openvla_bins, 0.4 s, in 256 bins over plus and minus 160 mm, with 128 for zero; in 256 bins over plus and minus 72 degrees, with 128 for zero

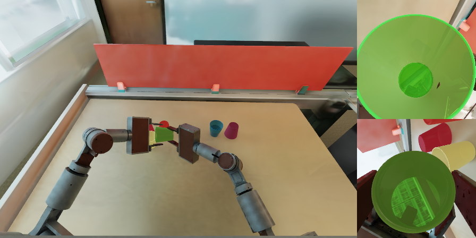R -38 74 805, -71 -26 65, 0 93 37, 61. L -89 73 801, 71 4 70, 1 -100 5, 84. Base. Camera 812, 0 -68 -73

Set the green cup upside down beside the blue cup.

142 129 130 129 130 122 60 103 130 106 138 122 148 255 128 128 128
